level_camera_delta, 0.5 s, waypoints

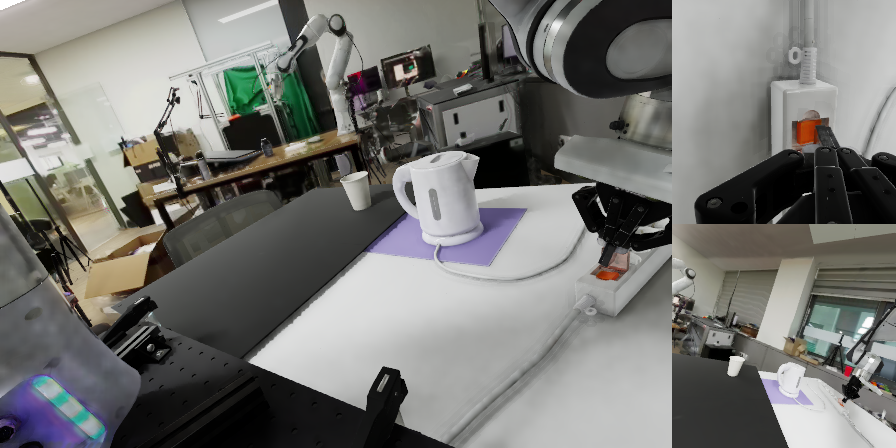R 294 306 422, -18 96 24, -49 -29 82, 0. Camera 379, -10 35 93, 96 28 0

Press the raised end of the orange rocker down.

R508523503502498498500
